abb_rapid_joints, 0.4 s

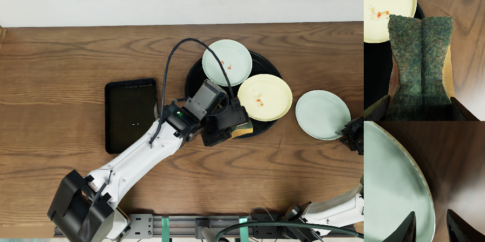R joints -46 109 66 -42 -18 17, 278 -466 30, 27 15 -95, -84 -44 -31, 29. L joints -42 92 70 -35 20 27, 266 -64 164, 15 -58 -80, -96 -26 1, 48. Camera 37 44 866, 34 2 -94, 0 -100 -2
T_ROB_R: MoveAbsJ [-46.4,108.9,66.2,-42.4,-18.0,17.1], vmax, fine, tool0;
T_ROB_R: g_MoveTo 28.5;
T_ROB_L: MoveAbsJ [-41.9,92.3,70.1,-35.1,19.9,27.2], vmax, fine, tool0;
T_ROB_L: g_MoveTo 48.3;

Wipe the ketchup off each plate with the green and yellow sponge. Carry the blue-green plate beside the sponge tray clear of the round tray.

T_ROB_R: MoveAbsJ [-46.9,107.2,68.3,-46.6,-18.1,16.1], vmax, fine, tool0;
T_ROB_R: g_MoveTo 29.5;
T_ROB_L: g_MoveTo 4.5;
